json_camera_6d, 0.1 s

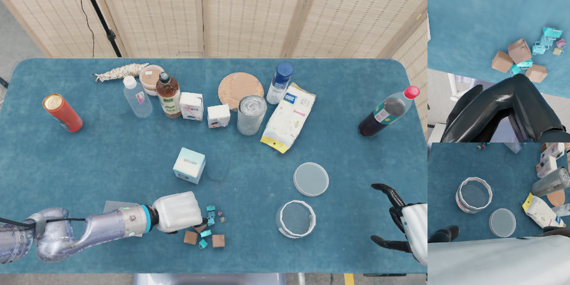R 346 150 604, -55 -6 83, -7 -99 -11, 102, tips -16 72 136, -21 160 137, -27 79 86, -39 82 70, -56 79 65. L -72 217 724, 4 69 72, 96 -22 15, 41, tips 10 94 117, 28 131 139, 30 80 88, 41 83 68, 58 79 64. Camera 846, 0 -36 -93
{"right": {"position": [0.346, 0.150, 0.604], "rotation": [-0.833, 0.116, -0.540, -0.066, -0.992, -0.110], "gripper": 0.102, "thumb": [-0.016, 0.072, 0.136], "index": [-0.021, 0.160, 0.137], "middle": [-0.027, 0.079, 0.086], "ring": [-0.039, 0.082, 0.070], "little": [-0.056, 0.079, 0.065]}, "left": {"position": [-0.072, 0.217, 0.724], "rotation": [-0.262, -0.692, 0.673, 0.964, -0.217, 0.152], "gripper": 0.041, "thumb": [0.010, 0.094, 0.117], "index": [0.028, 0.131, 0.139], "middle": [0.030, 0.080, 0.088], "ring": [0.041, 0.083, 0.068], "little": [0.058, 0.079, 0.064]}}

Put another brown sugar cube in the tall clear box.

{"right": {"position": [0.346, 0.150, 0.604], "rotation": [-0.833, 0.116, -0.540, -0.066, -0.992, -0.110], "gripper": 0.102, "thumb": [-0.016, 0.072, 0.136], "index": [-0.021, 0.160, 0.137], "middle": [-0.027, 0.079, 0.086], "ring": [-0.039, 0.082, 0.070], "little": [-0.056, 0.079, 0.065]}, "left": {"position": [-0.039, 0.229, 0.735], "rotation": [-0.211, -0.716, 0.666, 0.976, -0.115, 0.185], "gripper": 0.049, "thumb": [0.010, 0.094, 0.117], "index": [0.028, 0.131, 0.139], "middle": [0.030, 0.080, 0.088], "ring": [0.041, 0.083, 0.068], "little": [0.058, 0.079, 0.064]}}
